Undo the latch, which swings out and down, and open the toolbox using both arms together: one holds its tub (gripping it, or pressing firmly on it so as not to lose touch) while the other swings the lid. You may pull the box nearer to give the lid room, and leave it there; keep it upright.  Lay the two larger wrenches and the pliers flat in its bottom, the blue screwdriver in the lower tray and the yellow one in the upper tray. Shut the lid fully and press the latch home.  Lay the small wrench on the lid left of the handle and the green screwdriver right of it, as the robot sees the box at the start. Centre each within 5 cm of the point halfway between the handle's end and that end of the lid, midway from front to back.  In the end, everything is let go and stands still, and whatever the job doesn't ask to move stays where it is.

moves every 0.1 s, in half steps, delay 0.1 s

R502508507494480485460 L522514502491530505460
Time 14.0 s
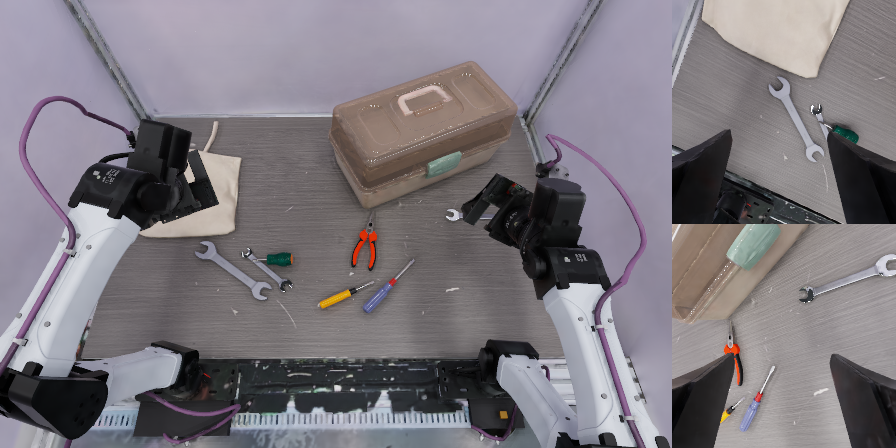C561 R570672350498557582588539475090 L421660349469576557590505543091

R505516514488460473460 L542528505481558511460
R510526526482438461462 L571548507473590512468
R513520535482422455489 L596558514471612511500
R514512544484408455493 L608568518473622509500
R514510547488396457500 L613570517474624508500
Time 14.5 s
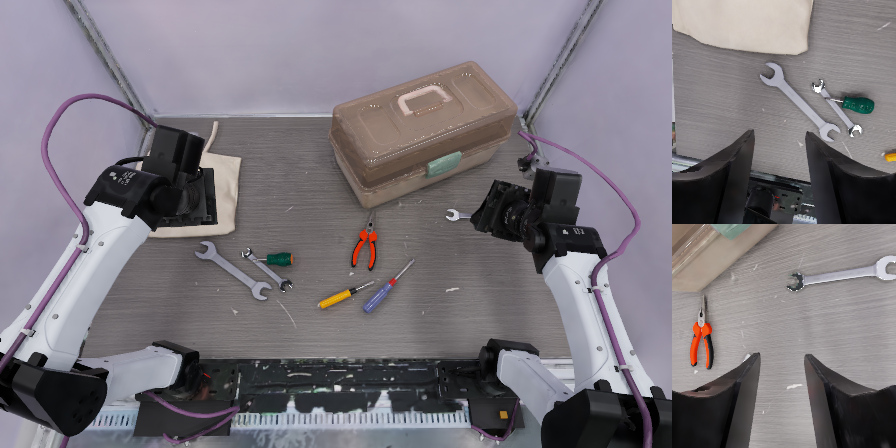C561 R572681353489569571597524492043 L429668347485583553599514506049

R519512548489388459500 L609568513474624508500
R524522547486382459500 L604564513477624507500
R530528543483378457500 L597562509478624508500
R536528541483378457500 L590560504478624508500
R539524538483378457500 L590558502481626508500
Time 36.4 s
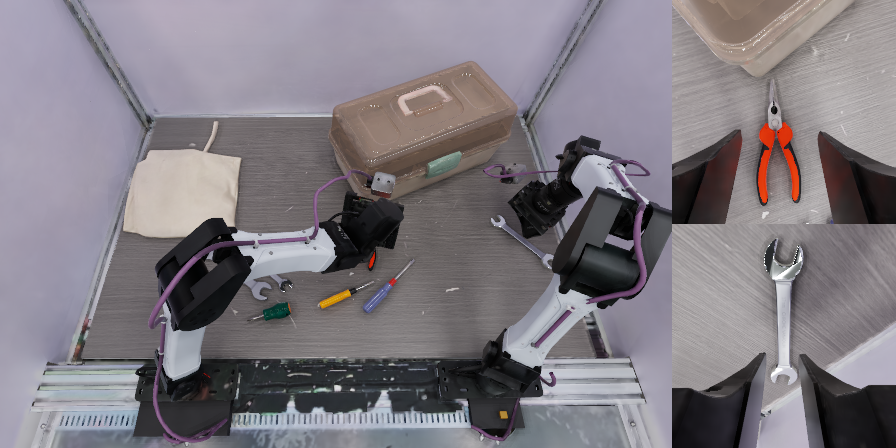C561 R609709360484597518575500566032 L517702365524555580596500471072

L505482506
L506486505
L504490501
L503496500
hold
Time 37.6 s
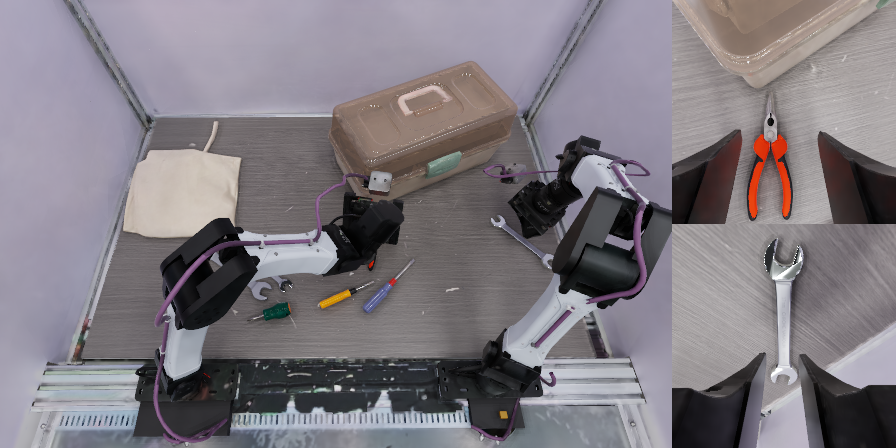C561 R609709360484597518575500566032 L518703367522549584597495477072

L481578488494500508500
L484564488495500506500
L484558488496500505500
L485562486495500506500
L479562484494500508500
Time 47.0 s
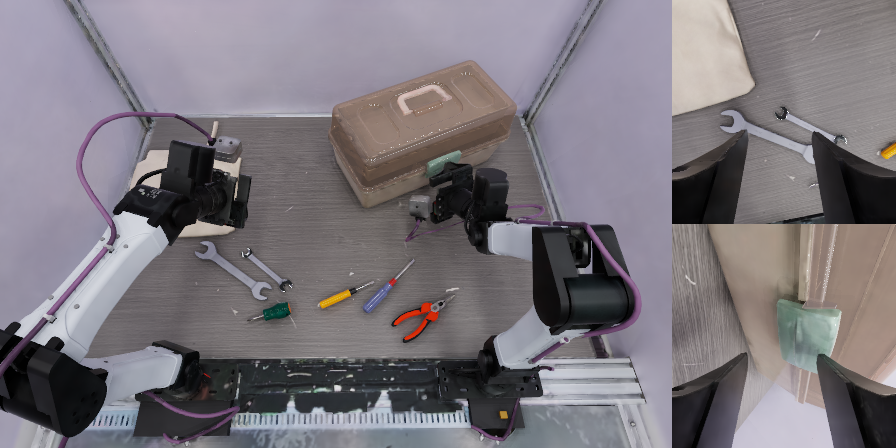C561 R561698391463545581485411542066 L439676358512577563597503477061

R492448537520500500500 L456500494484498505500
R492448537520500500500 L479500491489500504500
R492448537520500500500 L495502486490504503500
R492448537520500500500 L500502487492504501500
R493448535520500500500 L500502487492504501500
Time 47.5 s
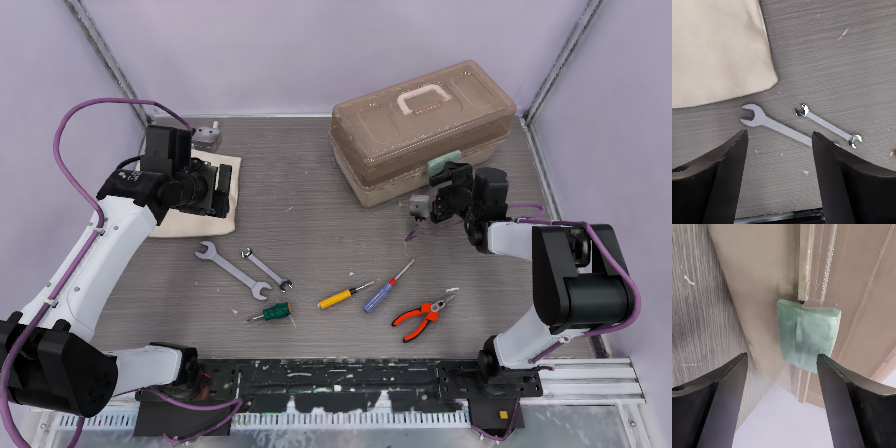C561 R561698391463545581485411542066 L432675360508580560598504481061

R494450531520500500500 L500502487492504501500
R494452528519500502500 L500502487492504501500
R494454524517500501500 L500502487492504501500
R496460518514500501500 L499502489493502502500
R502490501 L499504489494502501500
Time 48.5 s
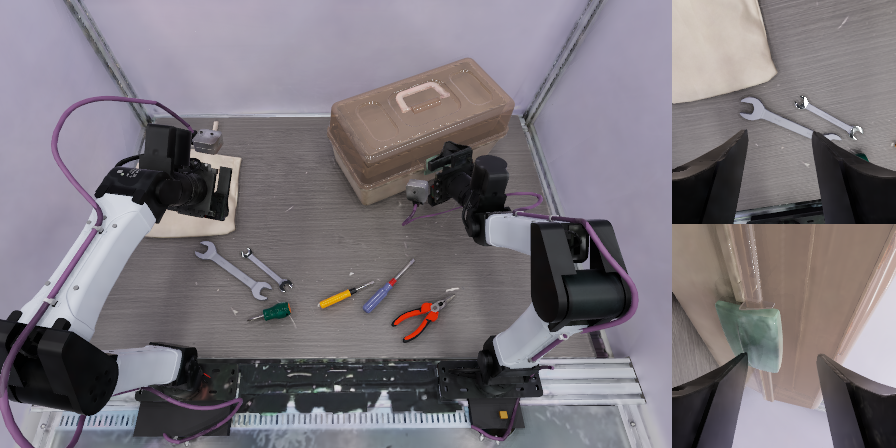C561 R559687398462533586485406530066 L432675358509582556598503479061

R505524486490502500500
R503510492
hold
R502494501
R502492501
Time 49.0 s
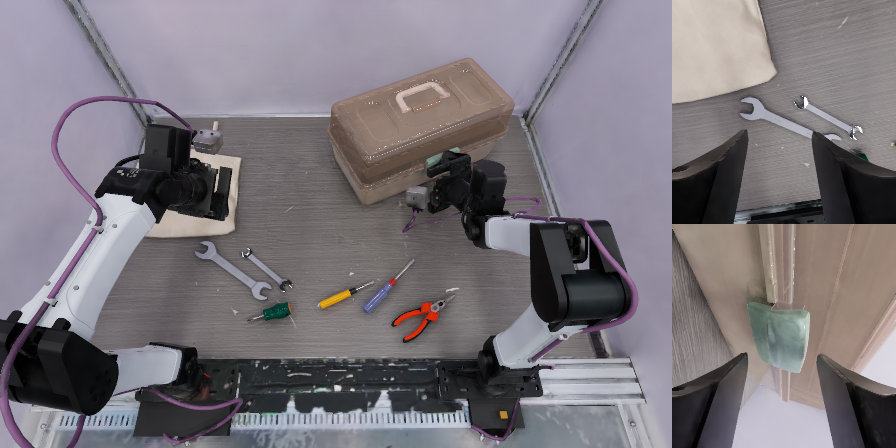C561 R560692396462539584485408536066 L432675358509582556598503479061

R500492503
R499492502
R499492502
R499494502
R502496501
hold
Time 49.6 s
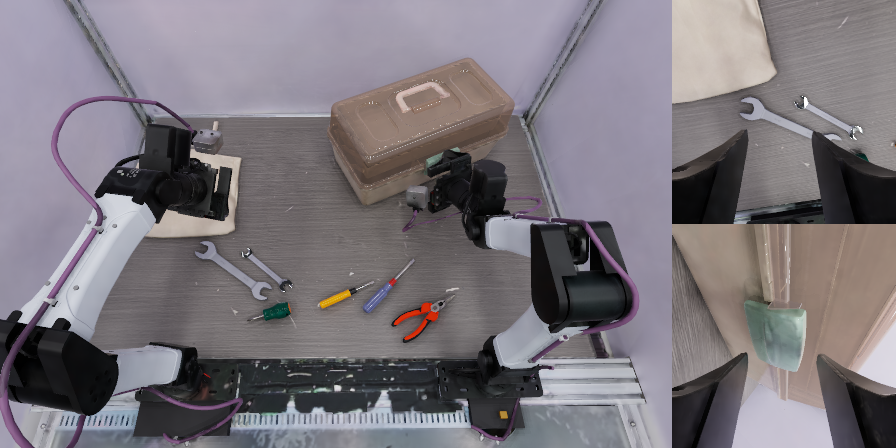C561 R560691396463538584485408535066 L432675358509582556598503479061

hold
R496500512503498500500
R493504522
R493504522
R496506522
R498498522
R498490522
R498488522
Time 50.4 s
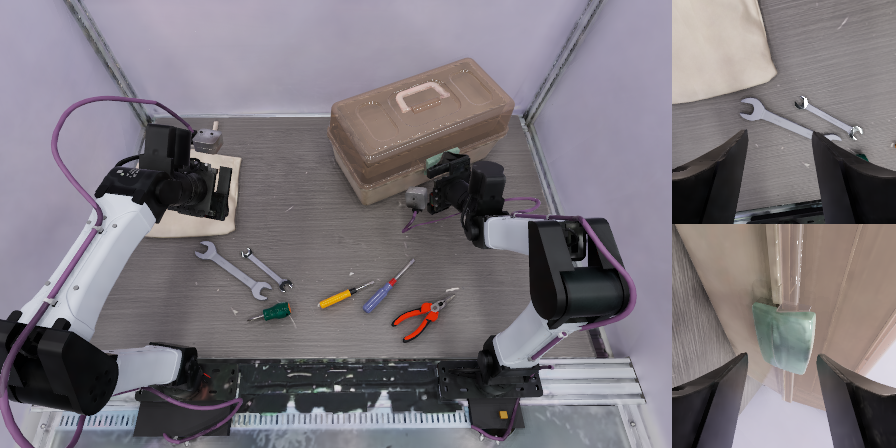C561 R560693396463540584485408537066 L432675359509582556598503479061

R498490522
R499490517
R499492512
R499494504
hold
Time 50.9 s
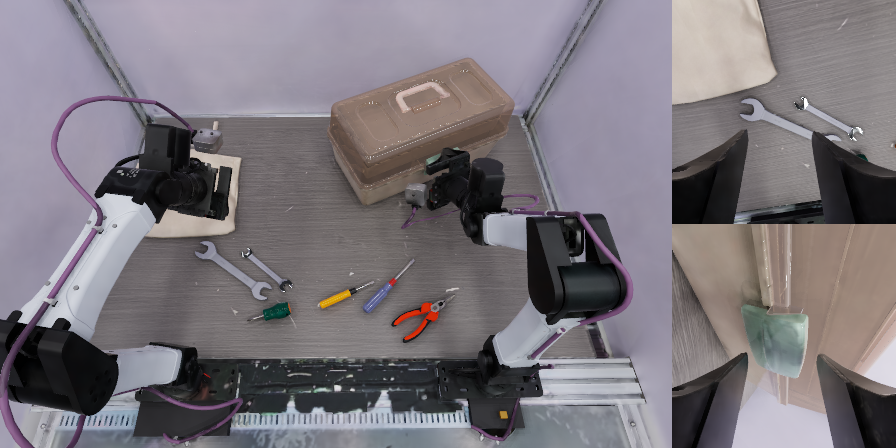C561 R560692398463538585485407534066 L432675359509582557598503479061

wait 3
R498508503
R495514509503496500500
R497522510
R498526509
R496524505
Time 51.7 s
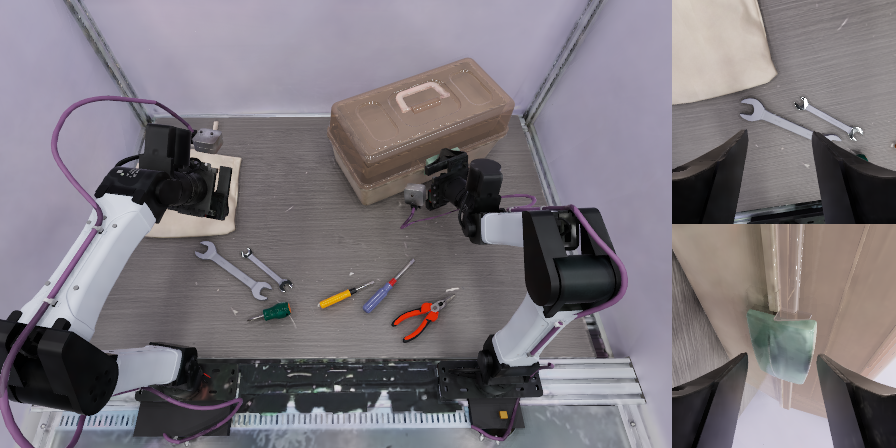C561 R559695400462537585485407534066 L432675359509582557598503479061

R494530501
R495534494497498500500
R495538486493498499500
R498534483490498500500
R498534483490500500500
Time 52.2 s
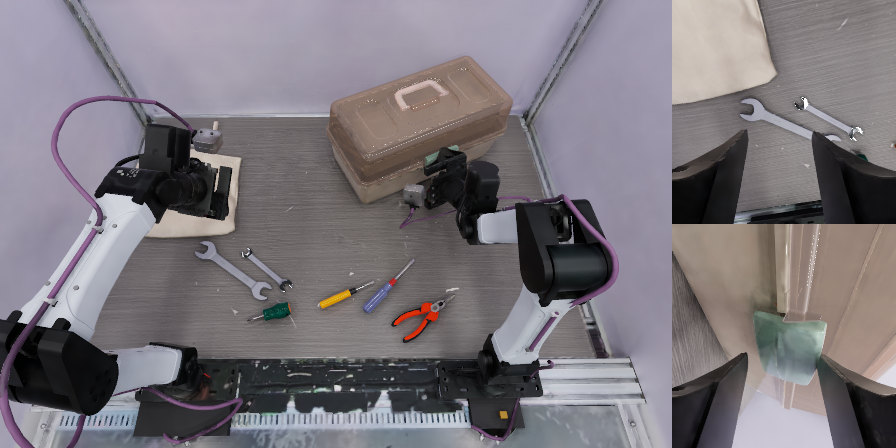C561 R559696402462534586484406530066 L432675359509582557598503479061

R501532476490498500500
R502532471490498500500
R507530465490498500500
R505530458490498500500
R508530453490498500500
R509530449489498501500
R509532449487498500500
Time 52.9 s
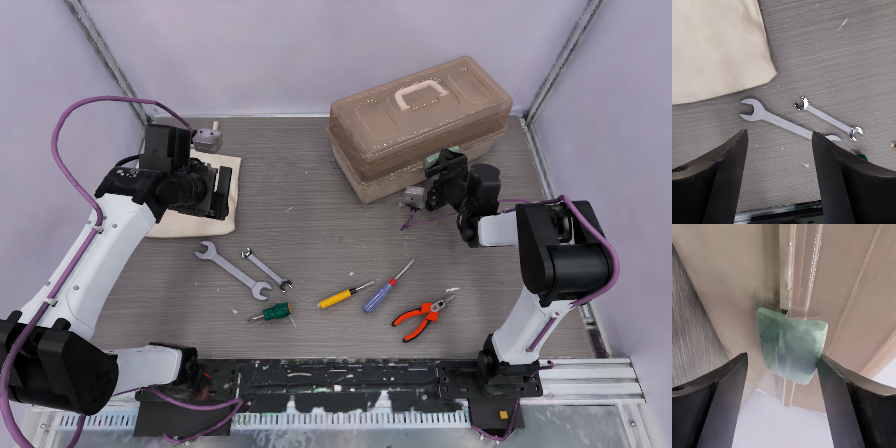C561 R560696400462533586484406529066 L432675359509582557598503479061

R509532449487498500500
R509534449487498500500
R509534449487498500500
R507534455486498502500
R507532462486500502500
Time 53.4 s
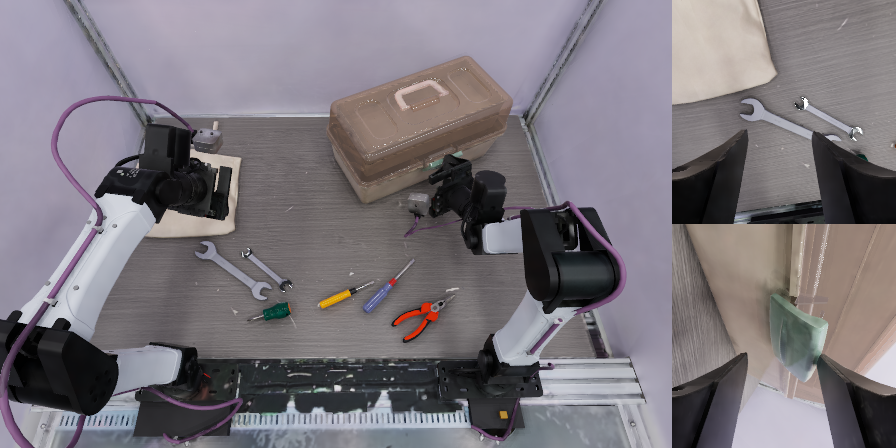C561 R562696396462533586484406529066 L432675359509582557598503479061

R505530468486500502500
R503530470487500500500
R503530470487500500500
R503530470487500500500
R503530470487500500500
R502528471489500501500
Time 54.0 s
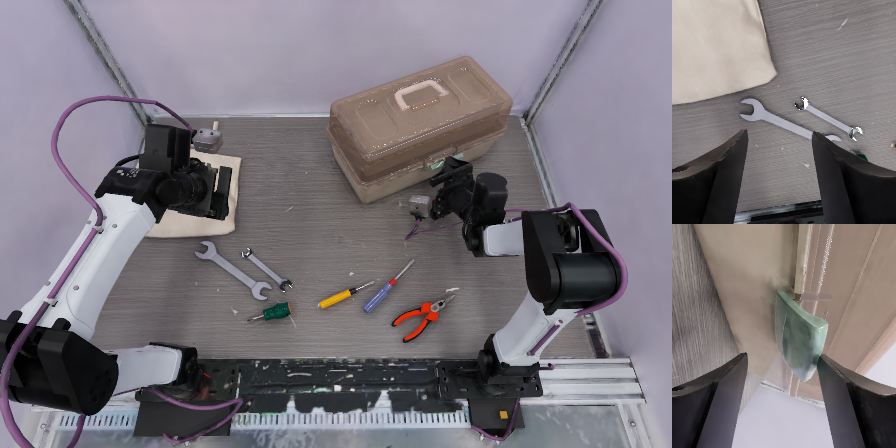C561 R562697395462534586484406530066 L432675359509582557598503479061

R500520480492500501500
R499508492
R500496500
R499488504
R501488506
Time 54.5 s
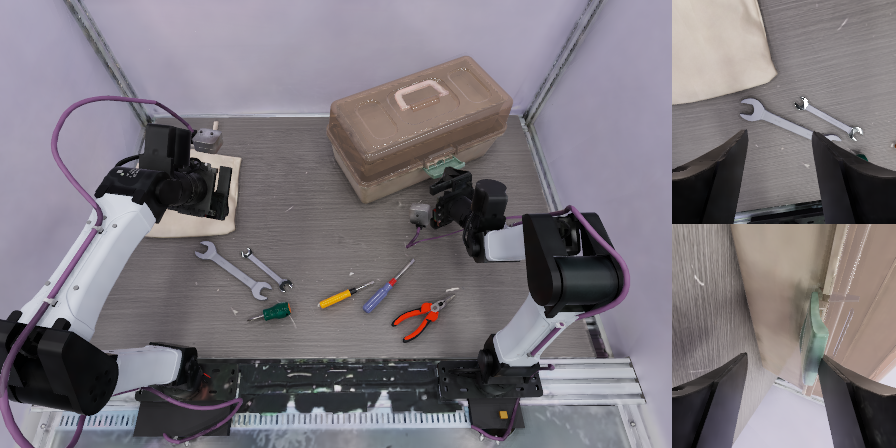C561 R562702391462539584484408536066 L432675359509582557598503479061

R501490506
R501492506
R501492506
R501492506
R501492506
R501492506
R501492506
R499492504
R499494504
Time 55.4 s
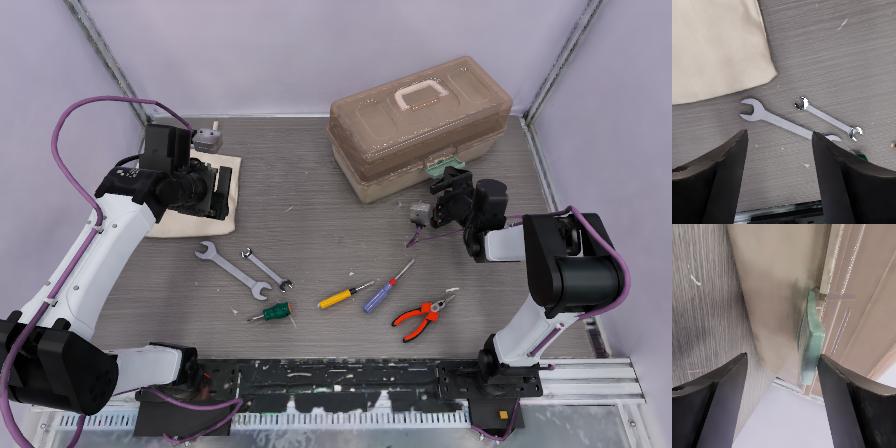C561 R562701391462538584484408535066 L432675359509582557598503479061

R500496503
R500496503
hold
hold
hold
R497476513514498505479
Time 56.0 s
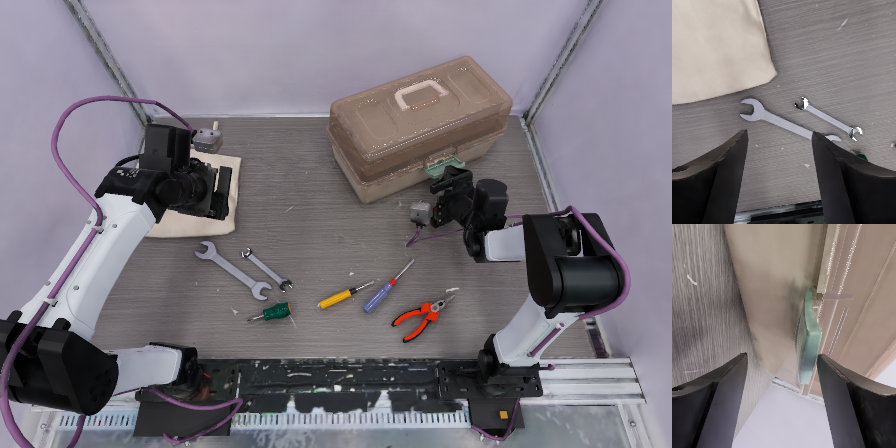C561 R562701391462538584484407534066 L432675359509582557598503479061

R495454526530498511479
R495464529531498512475
R496488525525500510490
R498520516511500506493
R500534510503502502500
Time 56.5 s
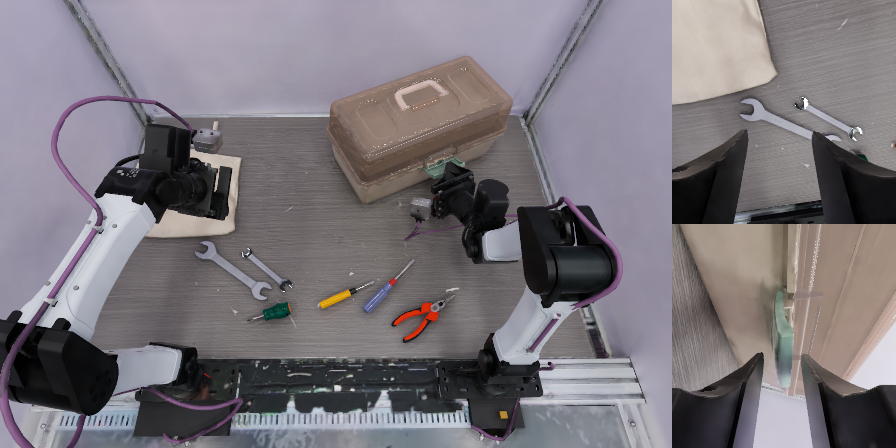C561 R562696395460525588489403522037 L432675359509582557598503479061

R499534504497500500500
R500532500493500499500
R500524500494500501464
R500520500496500499464
R500520500494500501476
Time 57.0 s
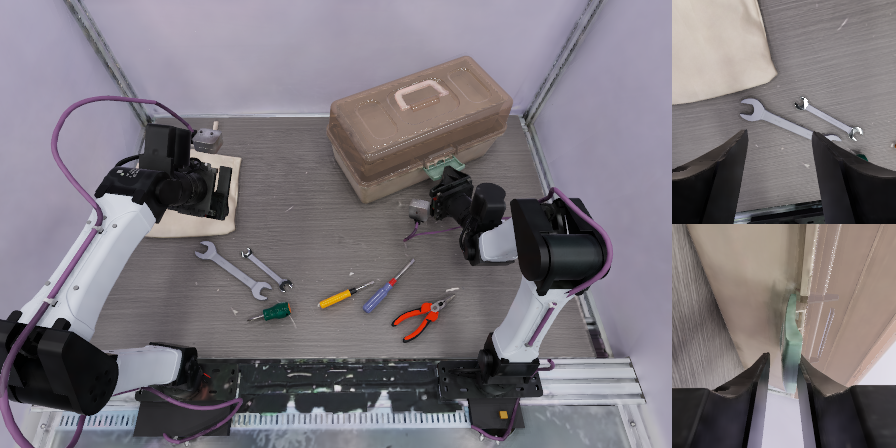C561 R562699396459524588489403522021 L432675359509582557598503479061

R500520500496500499484
R500520500496500499484
R500520500496500499484
R500520500
R498518499494500498490
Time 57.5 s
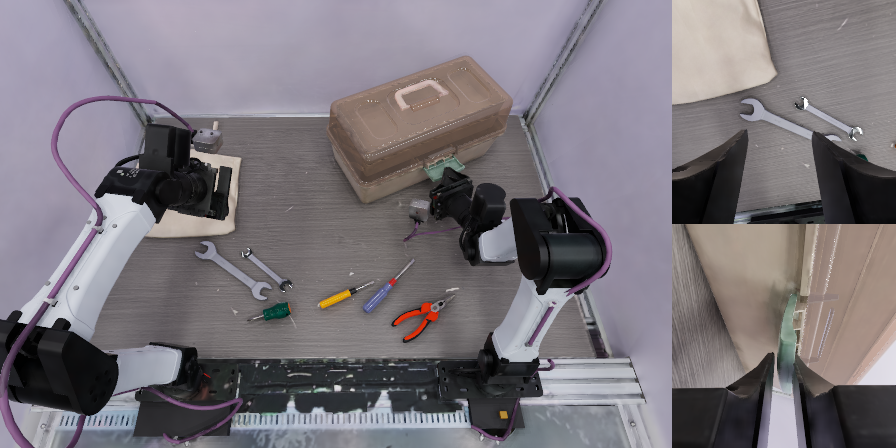C561 R562699396459523588490403521017 L432675359509582557598503479061

R497518498493498499490
R492518497493496499490
R483512486493506499490
R473506476491518498490
R458502462493524499490
R442500447494524501490
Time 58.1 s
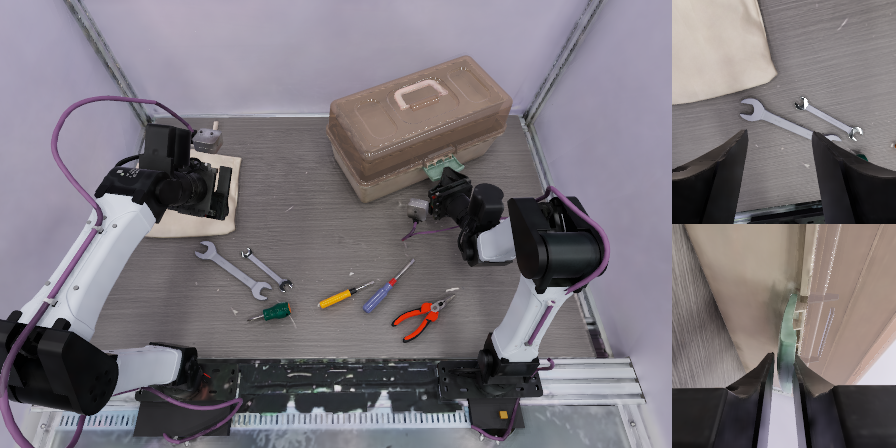C561 R561699396462523590490403521017 L432675359509582557598503479061

R438502434496522502490
R437502428498518503490
R438502424498516503490
R437504421498514503490
R439504415495512504490
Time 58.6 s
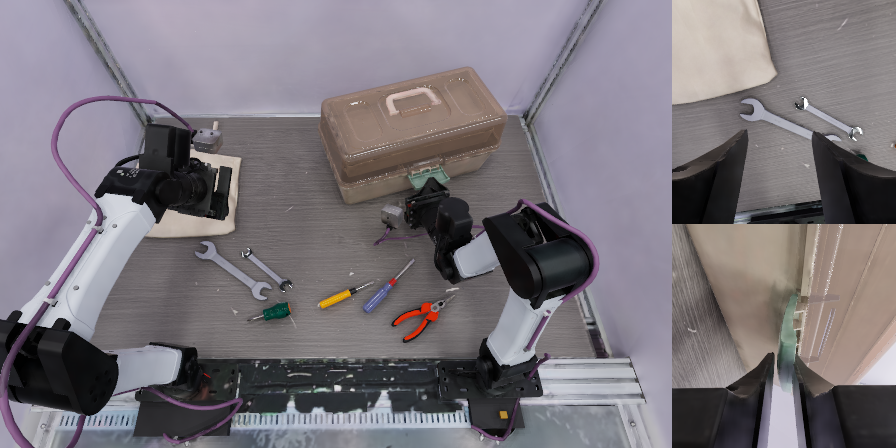C561 R550699387476525594493403523017 L432675359509582557598503479061

R439506412495512504490
R446506407496512502490
R450508405496514502490
R459508402496516502490
R468510401496516499490
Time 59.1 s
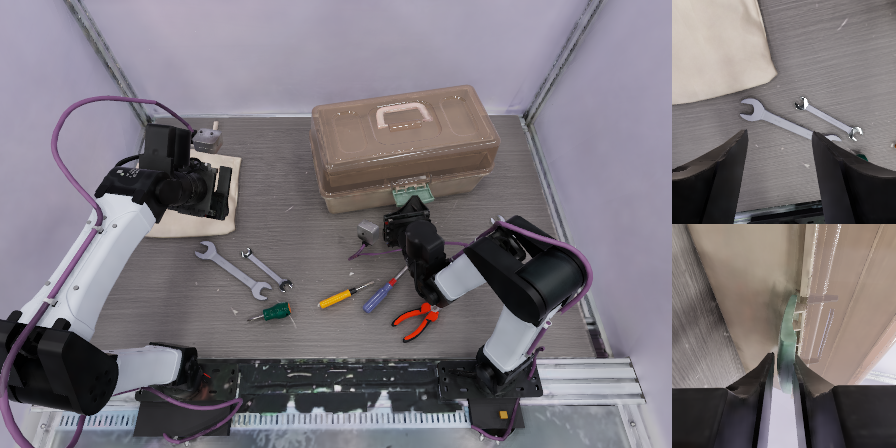C561 R539699374484525596496403524017 L432675359509582557598503479061

R476510400496518499490
R485512399494518498490
R491510397494520498490
R500512396495520496490
R510512396496522495490
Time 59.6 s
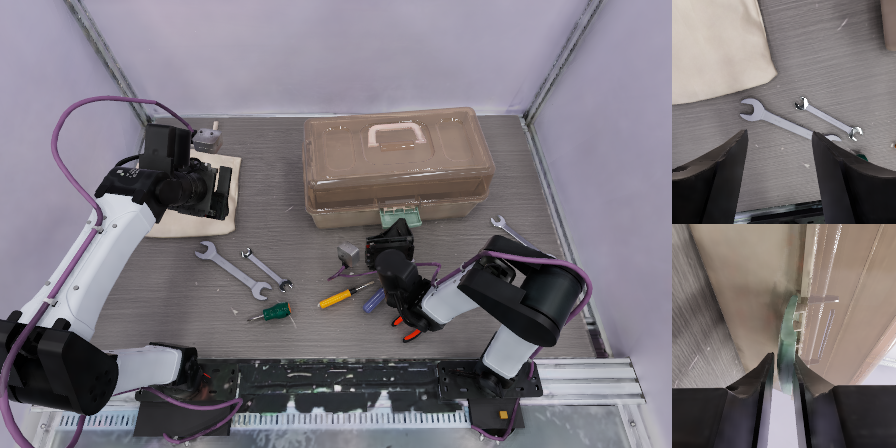C561 R530699359491525596498403525017 L432675359509582557598503479061

R516512398498524493490
R522510406499522492490
R529508414499522489490
R517504442499512494490
R505502468498504499490
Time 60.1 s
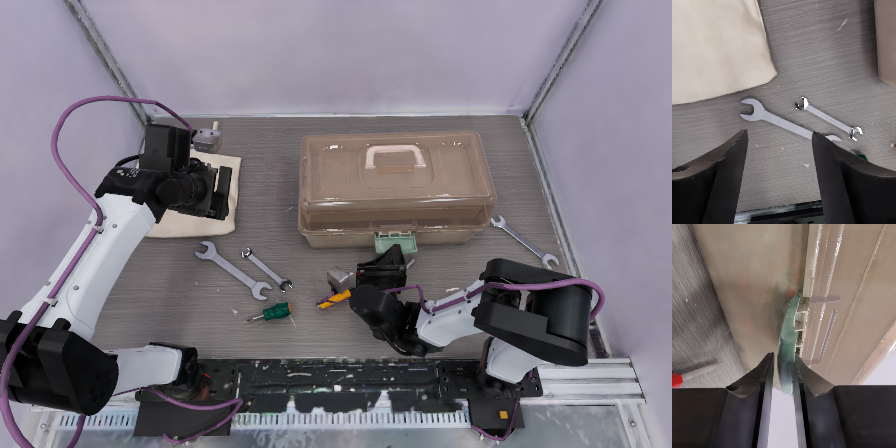C561 R526700343497526597499403526017 L432675359509582557598503479061

R507500485
R507500491
R507500491
R507500491
R507500491
R506500489
R507500491
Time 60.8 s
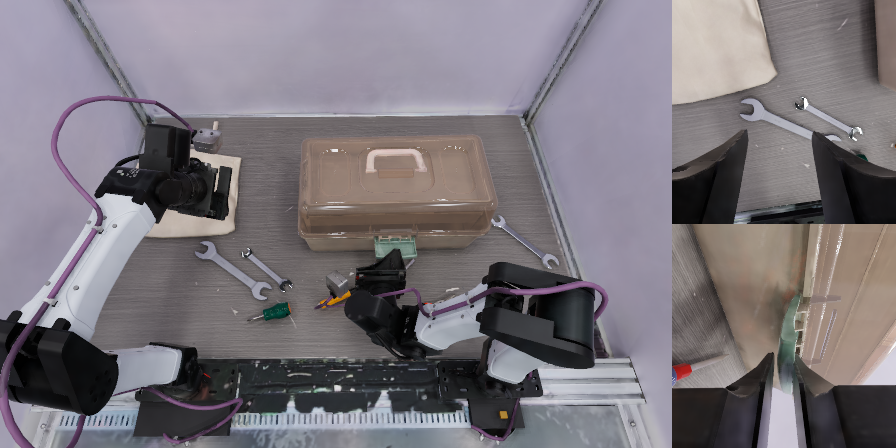C561 R526700342498526597499403526017 L432675359509582557598503479061

R507500491
R506500495
R506500495
R505500496
R505500496
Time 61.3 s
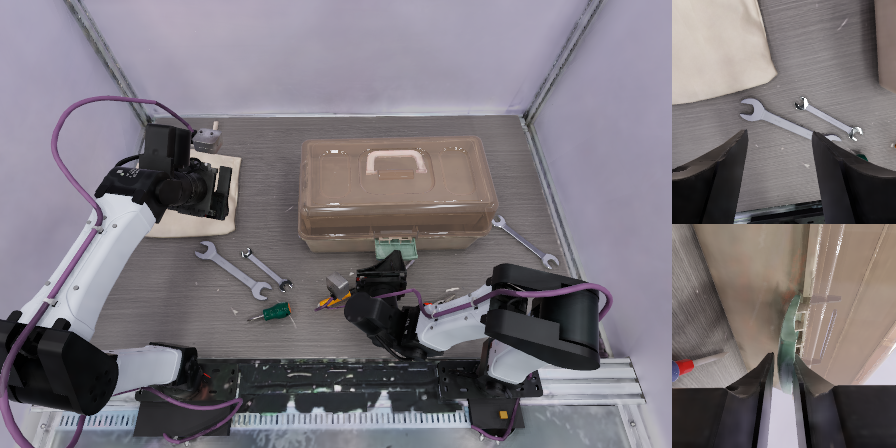C561 R526700341498527596499404527017 L432675359509582557598503479061

R506500499
R506500499
R506500499
R502500501501500498524
R499498504501500498524
R496498505502500501522
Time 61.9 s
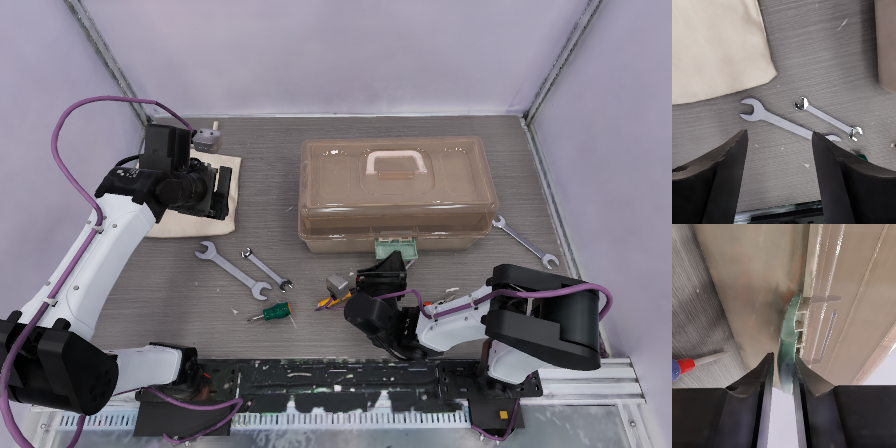C561 R526700340498527596500404527028 L432675359509582557598503479061

R495498506500500503500
R511502483501504498500
R523504460502508491500
R523502447502508491500 L503502500
R523496447503508492500 L504502498498500499500
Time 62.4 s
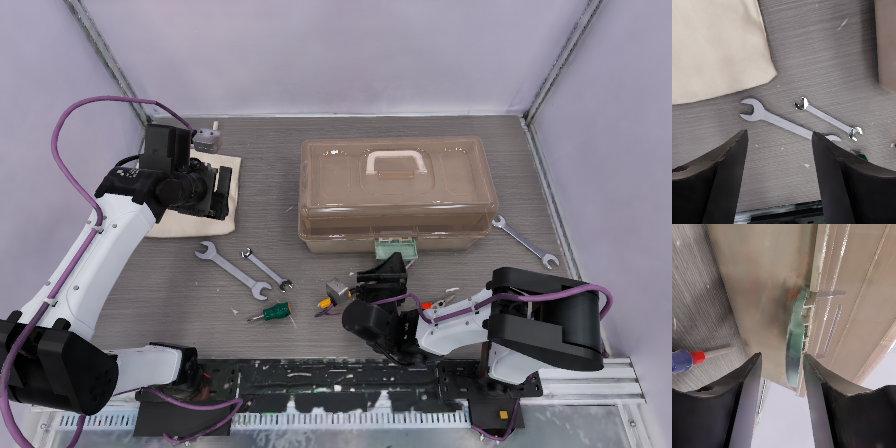C561 R526701337497527596499404527040 L432675359509582557598503479061

R518484461502508497500 L525496491510488490525
R509472469503508500500 L545492484522478482525
R504452478498508509500 L574494466535468469518
R502436484495508516500 L593490458545462462500
R503422492491510528500 L602496457551460454500
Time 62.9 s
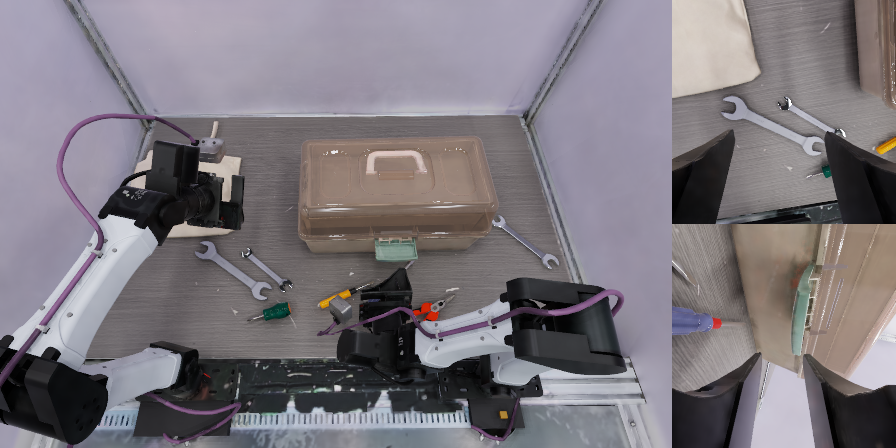C561 R528699328497529596499404529040 L439676353513576563599496485086

R503416500486512537500 L602500460553460448500
R505416504480512542500 L597504469551462444500
R508418509476514547500 L593502478548464438500
R516416518473518548500 L587490489542466436500
R520414526472520549500 L582482495538468435500
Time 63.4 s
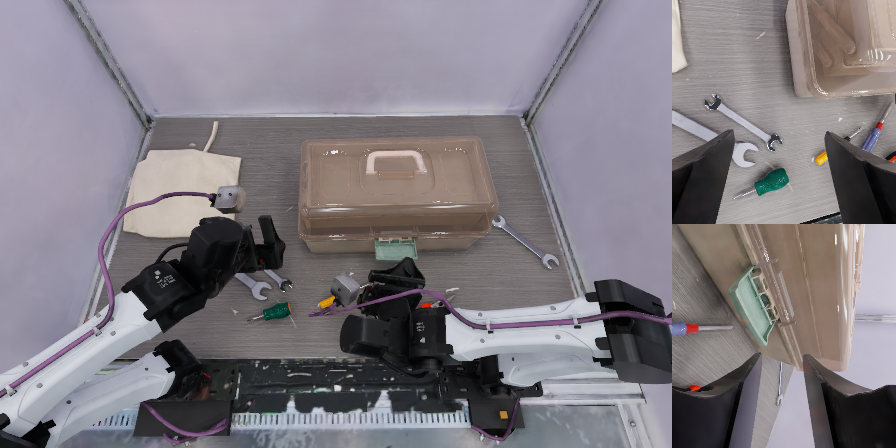C561 R527682327494534594530411534040 L460680339525553581595472489086

R522414537472522546500 L580468501533468432500
R518414545473522545500 L579462503530470429500
R517418556475524542500 L579456509525468426500
R512422563477524543500 L579452509523466422500
R508430575478526544500 L577450512517466419500
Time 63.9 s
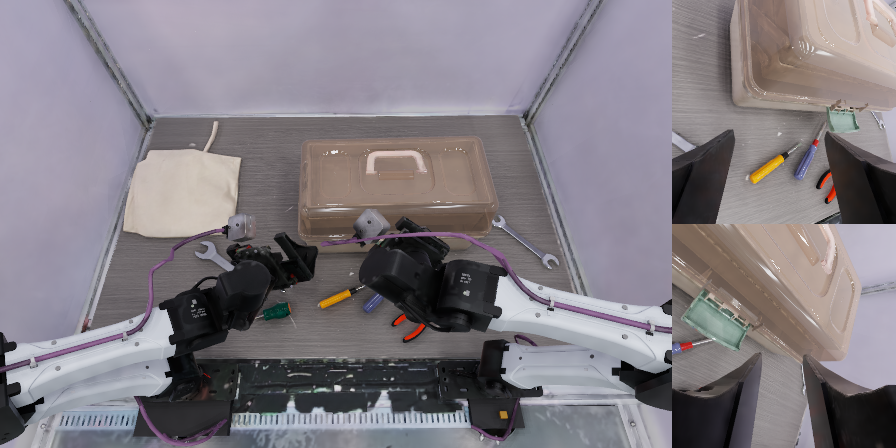C561 R533663336498545590563431536040 L477679336532530590581442491086

R503436584478526544500 L575452511515468418500
R496450603477528553500 L567458512513468419500
R492458615475528562500 L564462512510468419500
R490474627476528573500 L560470511507470419500
R487484634478528577500 L556470513507470417500
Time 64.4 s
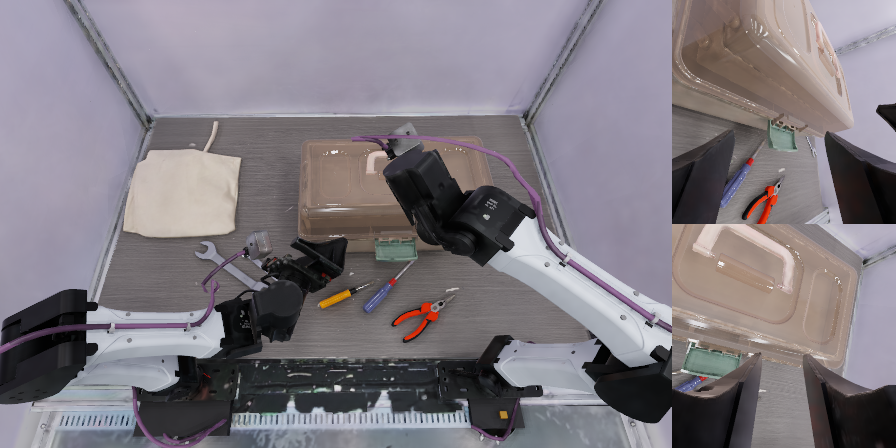C561 R537652354505555583588458522040 L493676336528513595553415496086

R489502628484524573500 L553474513507472419500
R490510624489520570500 L550476514506472421500
R493520601497514553500 L540490511504476432500
R492516588506510541500 L533500510504480442500
R492502562512502524500 L523508510503484454500
